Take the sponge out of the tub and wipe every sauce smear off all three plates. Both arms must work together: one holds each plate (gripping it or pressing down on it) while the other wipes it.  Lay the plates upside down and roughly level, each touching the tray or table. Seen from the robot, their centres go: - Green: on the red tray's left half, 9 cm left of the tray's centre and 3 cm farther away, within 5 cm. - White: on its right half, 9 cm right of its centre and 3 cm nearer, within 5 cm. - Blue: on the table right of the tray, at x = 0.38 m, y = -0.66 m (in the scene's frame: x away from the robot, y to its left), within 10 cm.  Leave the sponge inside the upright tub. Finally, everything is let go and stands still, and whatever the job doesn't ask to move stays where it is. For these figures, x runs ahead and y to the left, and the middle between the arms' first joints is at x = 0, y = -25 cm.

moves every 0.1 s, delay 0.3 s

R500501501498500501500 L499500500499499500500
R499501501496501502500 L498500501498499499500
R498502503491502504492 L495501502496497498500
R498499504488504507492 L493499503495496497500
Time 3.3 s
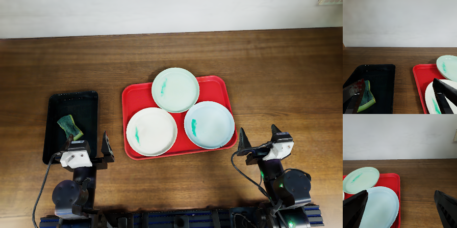C568 R562647300493514599600505506093 L442647298491514599600500509094

R498493506486506510489 L490493504493494496500
R499488507486507512493 L486486506493492496500
R500488508485509513489 L483480507494490495500
R499488509485509513493 L482482507493489495500
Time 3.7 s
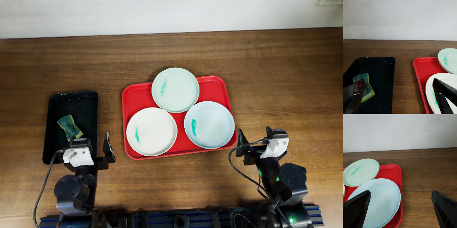C568 R561652301493530595600509505082 L442654298491527596599499510094

R497489509486509513489 L481484507492489495500
R497489509486509514493 L480484509493489495500
R496492509485508514489 L480485510493489495500
R495492509485508514493 L481487510493489495500
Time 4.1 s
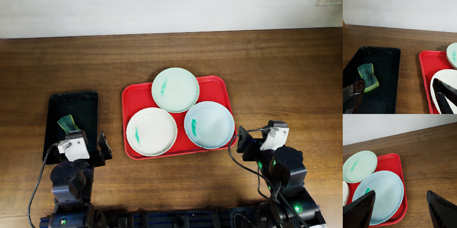C568 R561654303496551586598518494068 L437656300484542589598496519094

R494495509485507514490 L481489510493489495500
R493497508485508515493 L480490511493489496500
R493500507485508515490 L479493512493489496495
R493501506485508515493 L479496512493489496495
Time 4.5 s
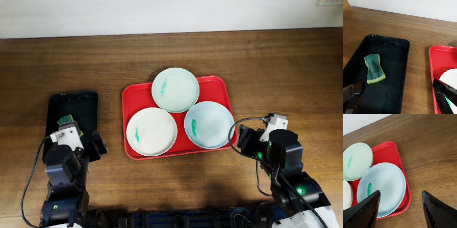C568 R560657304496569572595525482055 L432659301479556580595494530094

R493504505485507514490 L478500512492488496494
R492506505485507514493 L478503513492489496500
R491510503485507514491 L477504515493489497494
R491512503485507514494 L477506514493489497500
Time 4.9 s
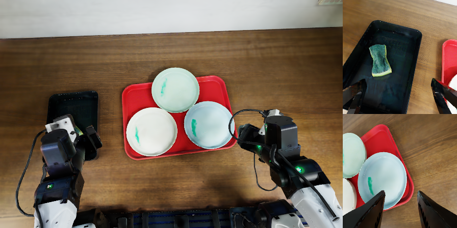C568 R559662303492583555590530468042 L426666302475571566591494541088

R493504504491505511500 L483500512496492498500
R494503505492505510494 L483498513497492499500
R494503505492505510494 L483498514498493499500
R494506505491505509500 L483500513497493499500
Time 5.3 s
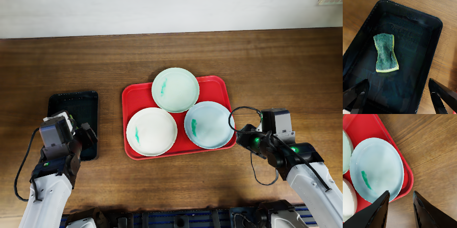C568 R558671301486592537584531455033 L421673303474581553587495550082

R495501506495503507500 L486496511499494500500
R496498507496503507495 L488493512501495501494
R496498507497503506495 L487492512501495501494
R496500507496503506500 L487493511501495501500
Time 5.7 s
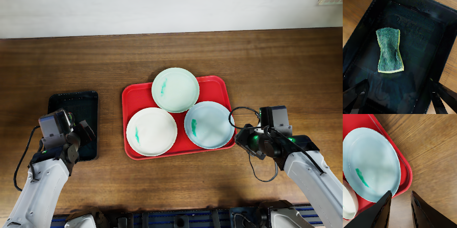C568 R557676299481594527580531449028 L418678304474585545584496554082

R496500507496503505500 L487493512501496501500
R497499508497503505500 L488492511501496502500
R498498508497503505500 L489492511501496502500
R498499508497503505500 L489492511501496502500
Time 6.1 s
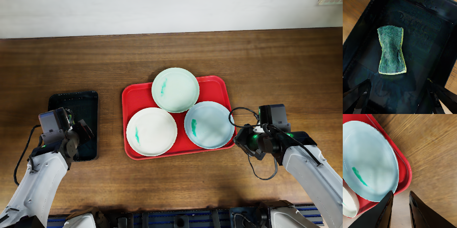C568 R556678299478595521578530445023 L417680305474587542582497557077

R498497508499502504500 L490491511502497502500
R498494509501502503500 L490489510502497502500
R499493510502501502500 L491488510503498502500
R499493510 L491488510503498502500
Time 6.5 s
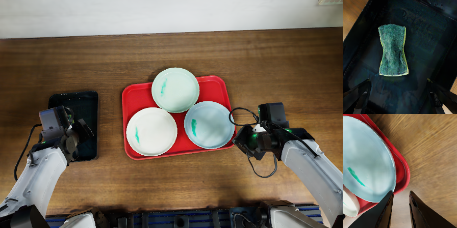C568 R556680298475596516576529442023 L416681305474588539581498558077

R499493510 L492488510504498502500
R500493510 L492488510504498502500
R500494507 L493490508503498502500
R500497504 L495494506
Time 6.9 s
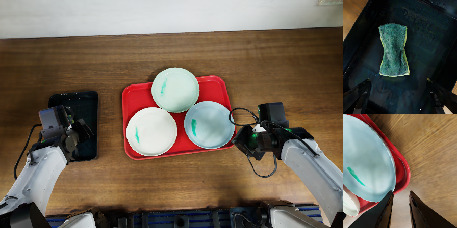C568 R555680298475595516576530442023 L415681305474588539581498559077

R500499502 L497497503
R500499501
hold
hold
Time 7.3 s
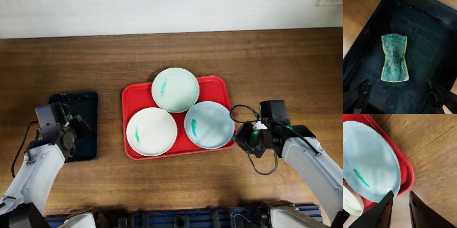C568 R555679300474595518575532442023 L414679307472587541580498560077

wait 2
L498502502
L497504503500501500500
L492512505
L489517507499503500500
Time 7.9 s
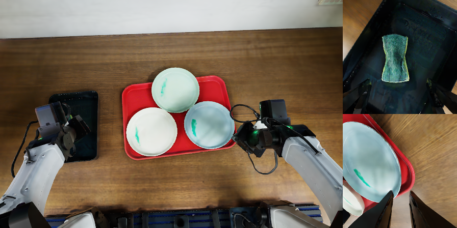C568 R555679300474595518575532442023 L413678308471586541580498560077

L490521507499504499500
L495520507498506499500
L499518506498506498500
L502513504498506498500
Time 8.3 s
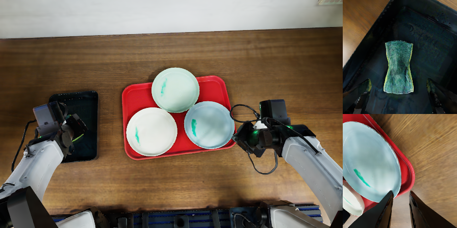C568 R555679300474595518575532442023 L408683310469586541578499562077

L502510505500505499500
L502508506500504499500
L502510504499504498500
L502510503499503498500
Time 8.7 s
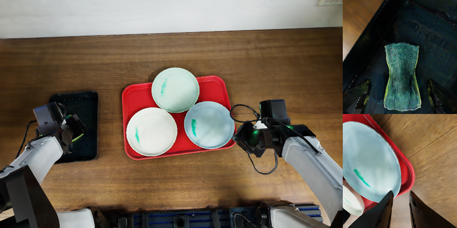C568 R555679300474595518575532442023 L406687312470586541579499561077

L502507504500503499500
L503506504500504499500
L503507503500504499500
L504506502500504498491
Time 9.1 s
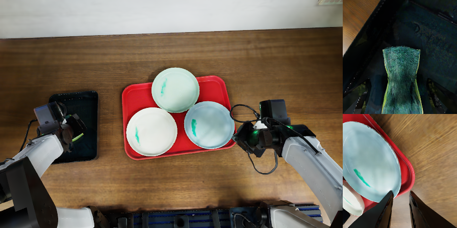C568 R555679300474595518575532442023 L405690313470586541579499561077

L504505501499503498491
L505503500499503498482
L505502500499503498482
L505502500499503498482
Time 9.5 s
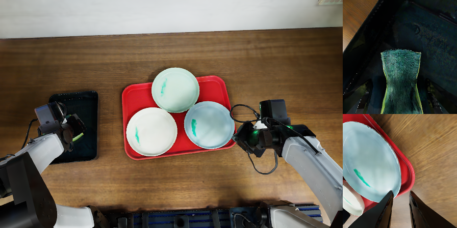C568 R555679300474595518575532442023 L405691313470586541580499561068

L505502500499503498482
L505503499499503499482
L504503499499502499482
L503502498499502499482
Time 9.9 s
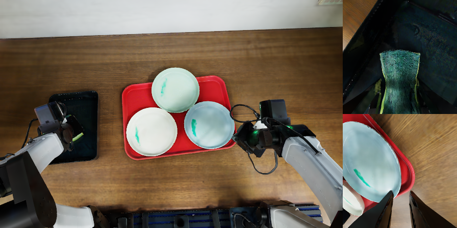C568 R555679300474595518575532442023 L405691314471586542580498560040

L503502498499501499491
L502502498500501500491
L502502499500500500491
L502502498
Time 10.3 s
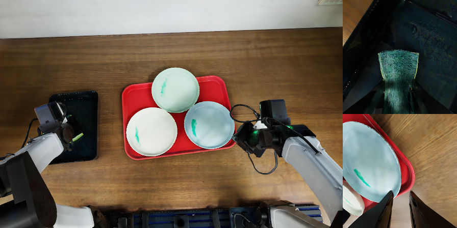C568 R555679300474595518575532442023 L406691314472586542581498559034

L501502498
L501502498
L501502498
L501502498
L500502498
L500502498
L500502498
L501501498
L500501498
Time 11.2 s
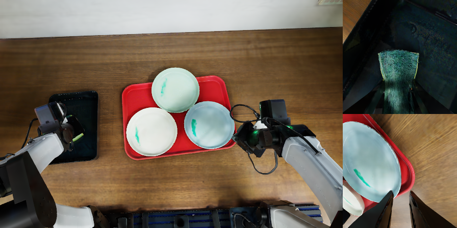C568 R555679300474595518575532442023 L406691314472586542581498558034

L500501498
L500501498
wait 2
R499503501 L500495499
R498506502 L500489499
R496512504 L500474500
R494520505 L499459503
R495521500 L496459509504500501490
R494523495496500499500 L498449518508503503490
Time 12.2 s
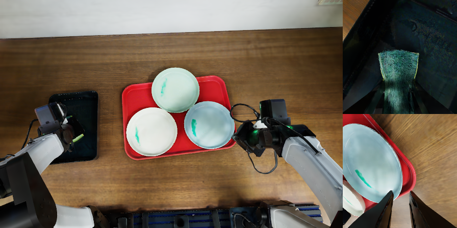C568 R555678302473594521574534442023 L407691312473588539581499558034

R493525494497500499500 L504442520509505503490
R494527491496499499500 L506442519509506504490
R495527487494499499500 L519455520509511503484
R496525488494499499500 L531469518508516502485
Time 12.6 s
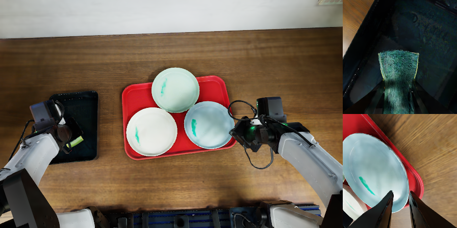C568 R554682307473593524573536443023 L409683308475590535581500558025

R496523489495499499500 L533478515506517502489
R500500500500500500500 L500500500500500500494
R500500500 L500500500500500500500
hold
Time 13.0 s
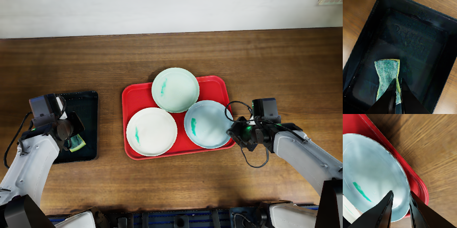C568 R553685308472593524573537442023 L417674312479588543588498548002

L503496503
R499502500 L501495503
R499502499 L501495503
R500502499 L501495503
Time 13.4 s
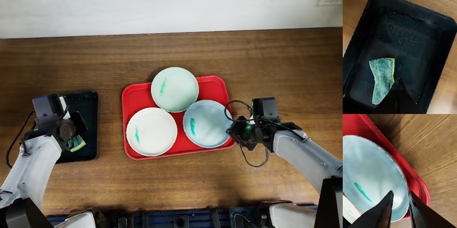C568 R553685308472593524573537442023 L417675312479589541588498548000

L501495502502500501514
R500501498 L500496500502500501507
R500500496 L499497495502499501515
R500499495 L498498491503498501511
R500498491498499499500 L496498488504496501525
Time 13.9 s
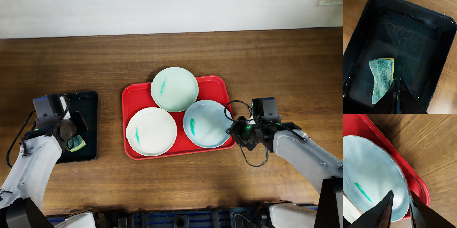C568 R553685308472593524573537442023 L417676311479589541588498548009

R500496489497499499500 L495498486504495501518
R500494490 L494498486504495501526
R499492494500499499500 L493497488504495502519
R499492495 L493497491503495502509
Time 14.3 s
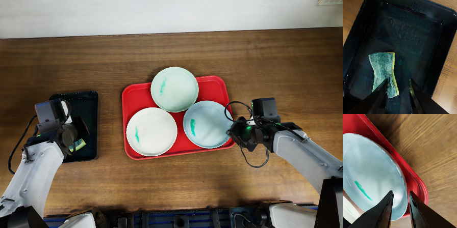C568 R553685306473594520573534441023 L419677307479588542587498549037

R499494495 L493497492503495502515
R498494497501499499500 L492497492503495502515
R498494496 L491497492503495502507
R498496497 L492496494503496502500
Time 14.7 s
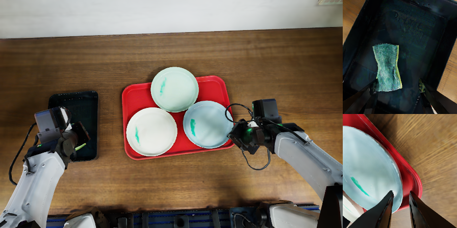C568 R553684304473594519573533440023 L418678304478588543586497551062

R499495498501499500500 L492497495502496502505
R499495498 L493496496502497502505
R498496499 L493496498502497502500
R498495500 L493496499502497502500
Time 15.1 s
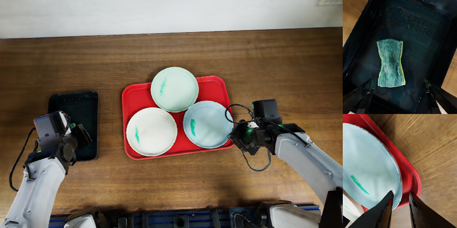C568 R553684303474595518574532441023 L418678301477587543585497553072

R498496500 L493496499502497502500
R498496500 L493496500502497502500
R499497500 L493495500502497502500
R499498499 L495496500
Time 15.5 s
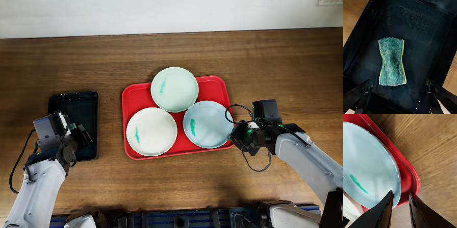C568 R553683302474595518574532440023 L418678300476587543585497553074

L497497500
L498499500
hold
hold
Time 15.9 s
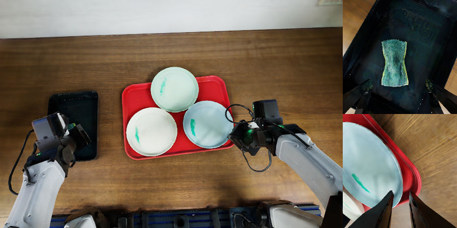C568 R553682302474595519574532441023 L416677300474586544583497555074

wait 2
L499503501
L497506502
L494515504498501499500
L492525505496502499500
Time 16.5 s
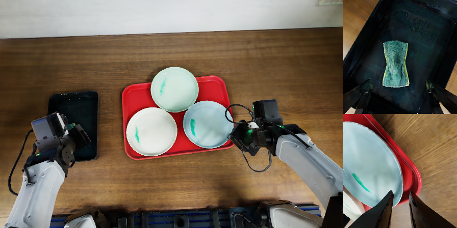C568 R553682302474595519574532441023 L416677301473586544583497555074

L493530505495503498500
L496528504496504498500
L498524504496504498500
L501519503496504498500
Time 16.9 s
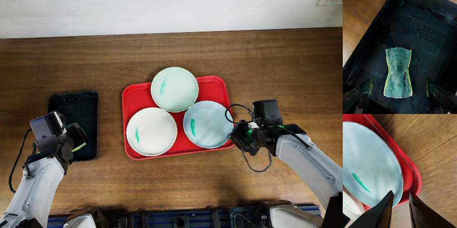C568 R553682302474595519574532441023 L411681303471585544582498557074

L502516503497504498500
L502513504498503498500
L502514503498503498500
L502515503498503498500
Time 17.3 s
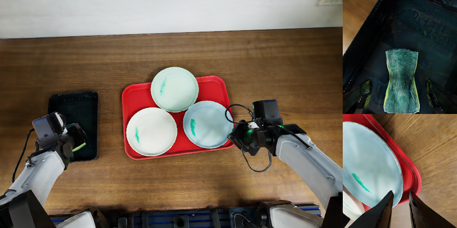C568 R553682302474595519574532441023 L409686305471586543582499557074

L502513503498503498500
L503514501497503497500
L503513502498503497500
L504510502498504498491
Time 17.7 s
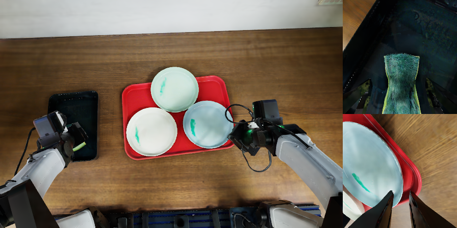C568 R553682302474595519574532441023 L408689306471585543582499557074

L505508501498504498491
L505507501498504498482
L505507501498503498482
L505506501498503498482
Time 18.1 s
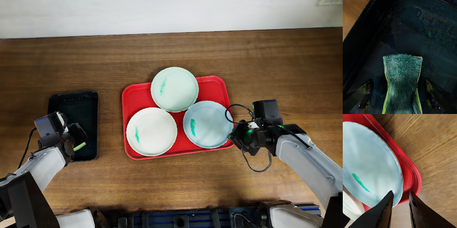C568 R553682302474595519574532441023 L408690306471586543582499557066

L505506501498503498482
L504504501499503498482
L503503501499503499482
L503503501499502499482
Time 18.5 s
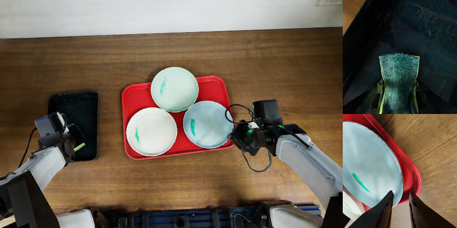C568 R553682302474595519574532441023 L409691306472586543582498557038

L502502501500501499491
L502501501500501499491
L502501501500501499491
L502500501
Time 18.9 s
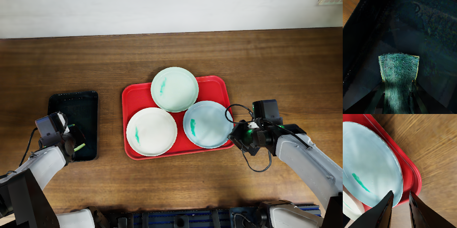C568 R553682302474595519574532441023 L409692306473586542583499556034

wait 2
R499504501 L501494501
R498507502 L501488501
R497512502 L500473501
R496518501 L499458502
R497520497496501499500 L495456505504499503490
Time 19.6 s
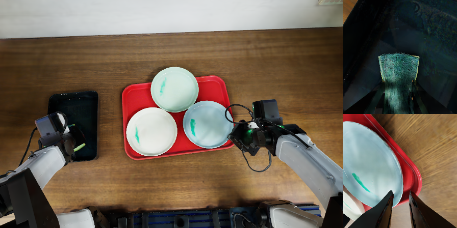C568 R552682303473594520574533442023 L409692306474587541584498555034

R498523493495502499500 L497449513508501505490
R499523493495502499500 L504446514508504506490
R500523492494502499500 L507448512507505506490
R501522490494503499500 L517459514508510506490
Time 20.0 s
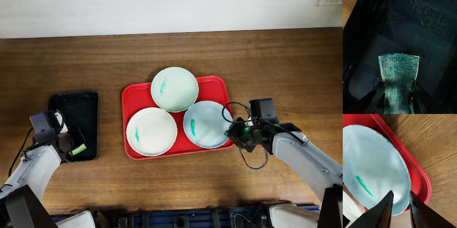C568 R550684306473594523575535445023 L412684303480590538584497554034

R502520490494503499500 L526472512507513505490
R502517489494503499500 L529481509505514505490
R503516489494503499494 L532487506504514504490
R503514489495502499494 L534491503504515504490
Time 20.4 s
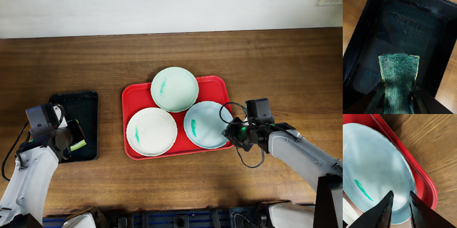C568 R549687307473594523575535445023 L420675306484589542590496544034

R503514489495502499500 L532494500503514504490
R503513490495502499500 L533496499503514503490
R503512490496502499500 L535496500503515503490
R502510491496502499500 L533496500503514503490
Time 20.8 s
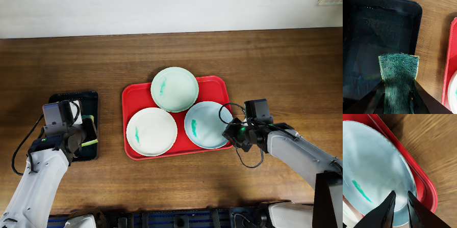C568 R549688307473594522575535444017 L433673308492588547597495526034

R502508492496502499492 L533496500503514503490
R502507493497501499492 L535496501504515503490
R502505495498501499490 L532496501504514503490
R502503496499500499492 L533496502504514503490
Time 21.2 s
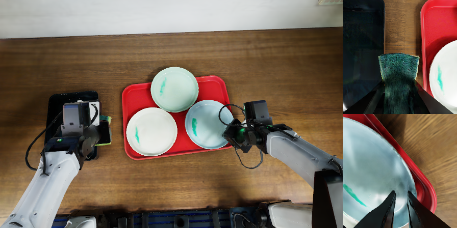C568 R550690306473594521574534442013 L446674308501588547600495507034

L535498502503514503490
L532498503503513502490
L532498504503514502490
L535495507505515502490
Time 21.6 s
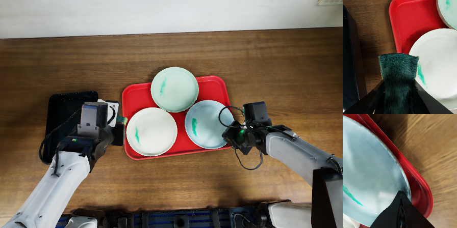C568 R550691305474595519574533441000 L460674308510588547599495488034

L534493509505514502490
L536490511506514501490
L539487514507515500490
L537486514507514500490
